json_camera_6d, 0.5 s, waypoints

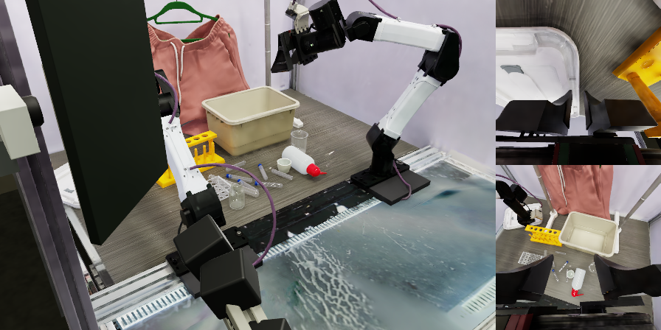R 104 -294 1224, -73 1 68, 62 -42 67, 88. L -376 24 1313, 0 85 53, 89 24 -38, 25. Camera 723, 0 -85 -52
{"right": {"position": [0.104, -0.294, 1.224], "rotation": [-0.290, -0.910, -0.297, 0.616, -0.415, 0.670], "gripper": 0.088}, "left": {"position": [-0.376, 0.024, 1.313], "rotation": [0.453, -0.467, 0.759, 0.891, 0.242, -0.383], "gripper": 0.025}}

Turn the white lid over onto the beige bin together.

{"right": {"position": [0.099, -0.299, 1.223], "rotation": [-0.260, -0.908, -0.330, 0.606, -0.419, 0.677], "gripper": 0.088}, "left": {"position": [-0.374, 0.026, 1.312], "rotation": [0.445, -0.470, 0.762, 0.895, 0.239, -0.376], "gripper": 0.024}}
